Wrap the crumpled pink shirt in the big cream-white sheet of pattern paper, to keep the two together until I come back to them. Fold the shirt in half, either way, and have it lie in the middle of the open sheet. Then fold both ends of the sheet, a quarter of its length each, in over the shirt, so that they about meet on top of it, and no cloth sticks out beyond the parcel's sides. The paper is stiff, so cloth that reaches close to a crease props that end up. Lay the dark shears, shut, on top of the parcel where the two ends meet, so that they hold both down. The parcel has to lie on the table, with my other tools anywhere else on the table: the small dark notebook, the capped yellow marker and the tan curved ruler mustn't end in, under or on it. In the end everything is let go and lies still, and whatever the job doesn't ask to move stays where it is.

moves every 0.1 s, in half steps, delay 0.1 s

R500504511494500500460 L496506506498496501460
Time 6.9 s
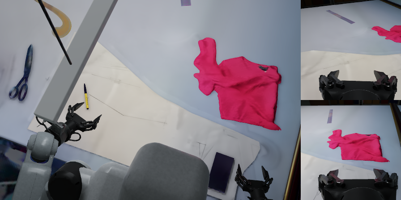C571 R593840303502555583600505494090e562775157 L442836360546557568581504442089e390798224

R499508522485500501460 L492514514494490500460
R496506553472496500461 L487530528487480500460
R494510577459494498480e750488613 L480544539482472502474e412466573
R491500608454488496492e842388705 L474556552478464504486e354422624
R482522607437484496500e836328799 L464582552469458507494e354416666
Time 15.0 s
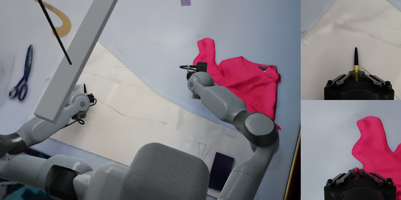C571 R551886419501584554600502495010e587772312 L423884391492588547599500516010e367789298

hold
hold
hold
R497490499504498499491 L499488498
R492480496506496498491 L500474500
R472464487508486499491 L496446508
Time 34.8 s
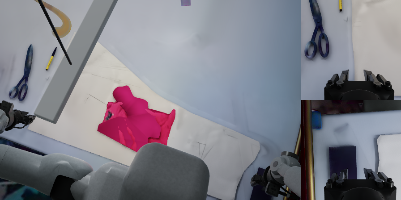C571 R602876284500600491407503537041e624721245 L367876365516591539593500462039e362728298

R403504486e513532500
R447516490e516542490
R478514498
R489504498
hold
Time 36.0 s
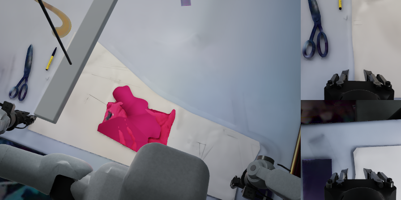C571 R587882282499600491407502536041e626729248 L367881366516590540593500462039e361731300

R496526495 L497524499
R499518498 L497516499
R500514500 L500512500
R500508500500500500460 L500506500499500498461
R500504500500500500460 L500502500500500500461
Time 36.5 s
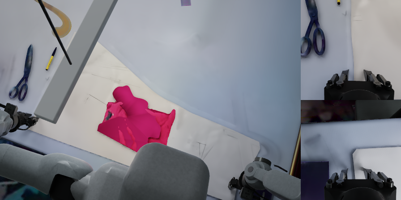C571 R586886282498600491407502536029e627734250 L367885366516591539593500462028e361735301

R502502499500500500472 L499502498500500500473
R498500501500500500491 L505502496499500498492
R498500501500500500492 L505502496499500498492
R496500501500500500492 L506502498499500498492
L506502498
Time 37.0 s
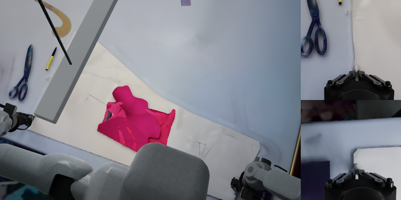C571 R588887282499600490407503536009e627734251 L366885366515590540593501463009e361736301

L506502498
L504502499
L504502499
L504502499
L504500499
L504500499
L504502499
hold
R498488501498500494492 L504494499
R498474501493500488492 L504486499499500496492
R493444505485498471492 L506464498498500490492
R493420509480496458492 L504448500500500487492
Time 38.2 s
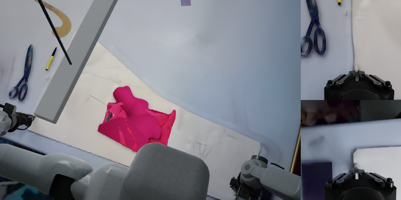C571 R589881280511598483409516538009e624730259 L368882365520590538593496462009e361733300

R478402516478492457492 L504428500501502485492
R475394520477492460492 L508416497499502481492
R464390530481492466492 L514410493499502481492
R458390537484494474492 L519412489499502481492
R450394544489496483492 L528414483499504481492
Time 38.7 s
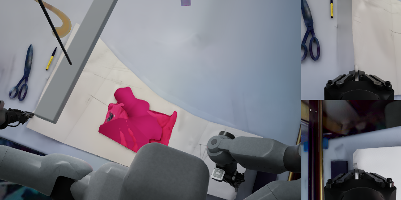C571 R581854283540584464419551530009e607718285 L374862362538585536589478460009e363721295

R444398550493498488492e400414547 L532418482500504483492e522444484
R435406556496500495492e402408530 L541424479501504487492e524442485
R435410562500502500492 L548432474503506490492
R425422564505506507492 L559440470501508491492
R416434567506506511492e442442494 L562446466502508493492
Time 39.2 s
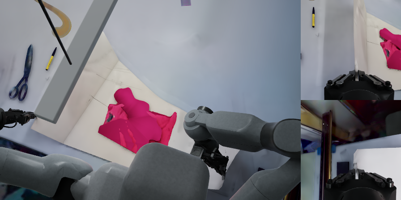C571 R562832293539582458421553530009e590703293 L387844354551579533583466455009e369708290

R408446570510508516492e441446496 L568454464502506495492
R409454572513508517492 L574462462503506497492
R404470569514510520492 L577478459502508499492
R398484570515512522492 L578486458503508501492
R397500568515512524492 L580498458501508504492
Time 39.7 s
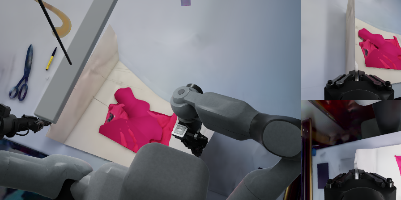C571 R533823311517592465415532542009e582697294 L408837343555578530578464449009e374699285

R396512566518512525492 L580508458502508506492
R401528562518512525492 L578520458502508506492
R402538559518512525492 L577528459502506506492
R409554555519510523492 L571540461500506506492e493516534
R414562551519510523492e515574546 L569546462500506506492e484530544
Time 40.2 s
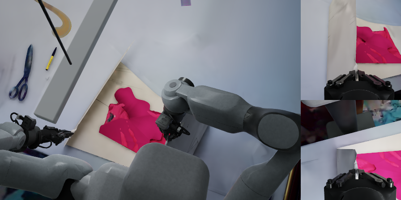C571 R507832327491598482416502555009e582706301 L427845332553580527576469444009e373702289

R422576543518508521492e521592550 L562556466501506508492
R422586537516508522492 L557564470499506509492
R434596529516508520492 L548572474499504509492
R441604526517506517492e503604544 L539576479499504509492
R456614518516506513492e506620540 L530580483496502508492
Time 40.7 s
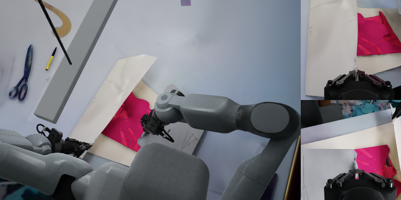C571 R488854338472596502422476558009e582726312 L442863324549584524576473441009e366720299

R458620513514506514492 L520580491496502508492
R474614510512504509492 L509572495498502507492
R487606505508502504492 L502560499498502505492
R493574505505502502492e510590503 L495542504
R498548505504502500492e521578492 L492528507
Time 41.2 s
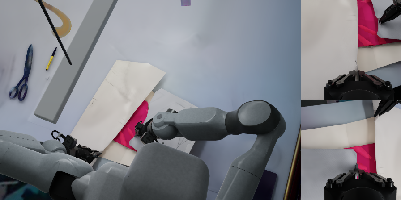C571 R482876340466593511424466556009e582747317 L446877322547586520576473440009e361737304

R498522507 L491514505
R500508506 L495506504
R499500509 L495502504
R499500509 L495500504
R501500508 L497500503
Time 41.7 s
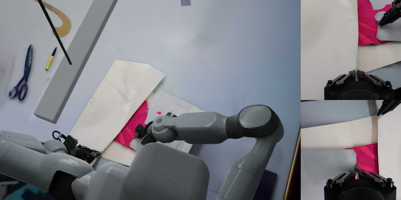C571 R481878340466593512425466557009e583753316 L445878322546586521576474440009e361739304

R501500508 L497500503
R501500508 L496500501
R502500510
R502500510
R501498508
R501498508
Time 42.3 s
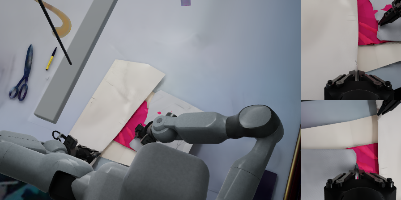C571 R481878340466593512425465557009e583754316 L445878322546586521576474440009e361739304

R502500506
R501500504
hold
hold
hold
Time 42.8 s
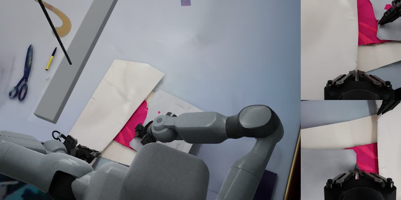C571 R481878341466593512425465557009e583754316 L445878322546586521576474440009e361739304

hold
hold
hold
hold
hold
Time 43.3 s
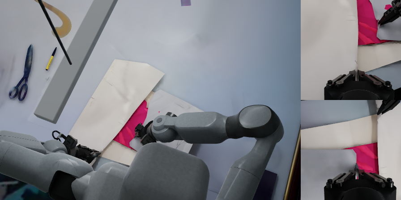C571 R481878341466593512425465557009e583754316 L445878322546586521576474440009e361739304

hold
R500500500500500500524 L500500500500500500524
R500500500500500500524 L500500500500500500524
R501500497498500501519 L499502503500500500519
R501502491498500501506 L496502506501498502506
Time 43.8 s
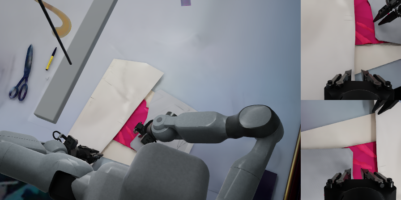C571 R481878342465593513426464557031e583754316 L446878321546586521575474440031e361739304

R502502493 L493502505
R500502494
R500502496
hold
R501490497 L499490503
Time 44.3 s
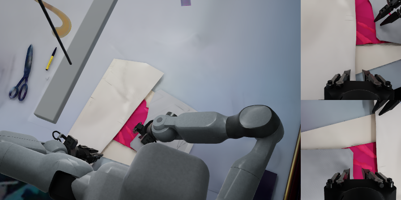C571 R481878341465593513426465557032e584753316 L445878322546587521576474440031e361736304

R499480498 L501478502
R501454502 L501452502
R501432504e530480483 L501430504
R525428499499500496500e543474473 L478442527501498502524
R545436490496500495500 L458460547501496504524
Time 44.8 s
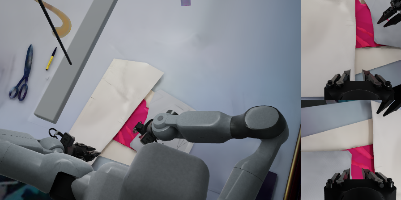C571 R483868339467594511425467557032e589748313 L443867323545587520577474441039e363728301

R578456480495502491500 L429482573502494506517
R600472472493502486500 L413498587503492508505
R615482466490502484500 L405506595503490509500e508484504
R614482467490500484500 L407506594503490509500e508490510
R615484466490502484500 L403506591502490510500
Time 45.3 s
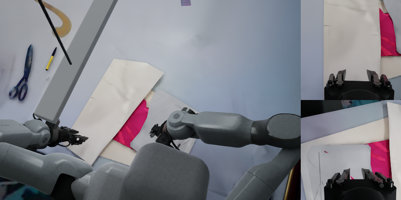C571 R510860329479598501421482559032e601737301 L421866345538589524583479448055e365720299

R615484464490502484500 L405506590502490510500
R615484464490502484500 L406506592503490509500
R614482467490502484500 L410504593503490508500
R600484472493502486500 L406504592503490509500
R587486476493502488500 L407504594503490509500
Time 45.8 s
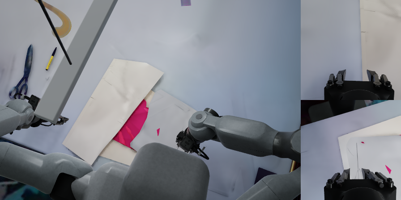C571 R534858320491599492420497560032e610730290 L399868365529592527588486454055e364724301

R560490484495502493500 L409504593503490508500
R538494494499502496500 L407502594503490508500e494538519
R518496498 L404502593503490509500e495544521
R506498500 L403504591502490510500
L407506590501490508500
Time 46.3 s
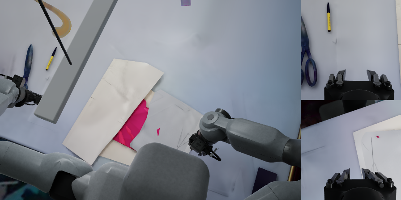C571 R543856317494599490421502561032e613727284 L377869386521593529592492461055e362736304

L406502592503490508500
L404502593505488507500
L405500595505488507500
L420506583505490507500
L433512574506488504500
